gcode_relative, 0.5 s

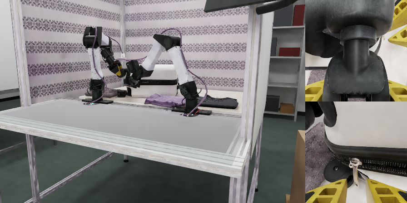R 188 178 92, 66 64 -39, 58 -76 -28, 18. L 223 277 158, 19 -56 -81, -95 -30 -2, 43. Camera -1213 -687 312, 88 44 -20, 45 -89 0

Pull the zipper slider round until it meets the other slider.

T1 G91 G1 X1.2 Y1.1 Z-1.1 A0.0 B0.1 C0.0 S17.6
T2 G91 G1 X0.0 Y0.0 Z0.0 A0.1 B-0.1 C0.3 S0.0
